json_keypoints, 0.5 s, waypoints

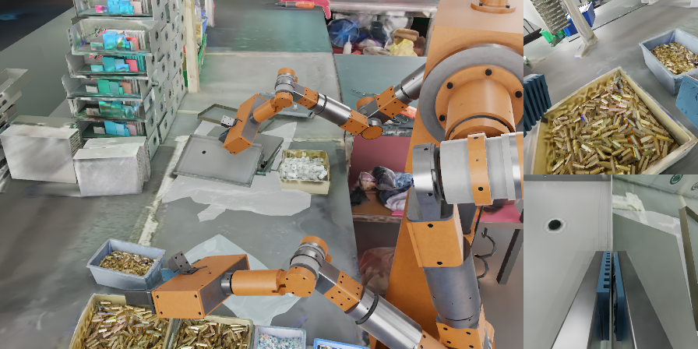R 612 -235 88, 72 -26 -65, 3 -91 40, 2. L 464 394 144, 93 1 -36, -11 -94 -32, 88. Camera 75 867 760, 30 -78 -55, -94 -35 0
{"right": {"points": [525.5, -203.9, 165.2, 611.2, -225.1, 83.2, 611.9, -245.1, 92.0]}, "left": {"points": [352.3, 392.9, 187.2, 458.2, 343.7, 126.6, 470.3, 445.1, 161.6]}}

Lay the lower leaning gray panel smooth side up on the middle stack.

{"right": {"points": [527.0, -220.3, 159.1, 613.2, -245.1, 78.7, 613.8, -263.1, 87.4]}, "left": {"points": [352.7, 391.9, 185.4, 458.5, 342.6, 124.6, 470.7, 444.1, 159.5]}}
